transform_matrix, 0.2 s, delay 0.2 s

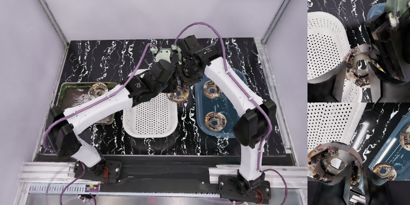R 346 -32 200, 30 28 -91, 55 -83 -8, 21. L 324 26 244, 78 -28 -56, -15 -95 27, 40. Camera -161 -2 973, 47 10 -88, 13 -99 -4
right matrix: 0.781 0.551 0.296 0.346 0.480 -0.831 0.281 -0.032 0.401 -0.077 -0.913 0.200; gripper: 0.021
left matrix: 0.614 -0.146 0.776 0.324 0.130 -0.950 -0.283 0.026 0.778 0.275 -0.565 0.244; gripper: 0.040

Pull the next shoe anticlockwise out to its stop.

right matrix: 0.805 0.506 0.309 0.353 0.441 -0.860 0.257 -0.041 0.396 -0.071 -0.915 0.200; gripper: 0.000
left matrix: 0.660 -0.130 0.740 0.316 0.101 -0.960 -0.260 0.035 0.744 0.246 -0.621 0.231; gripper: 0.041
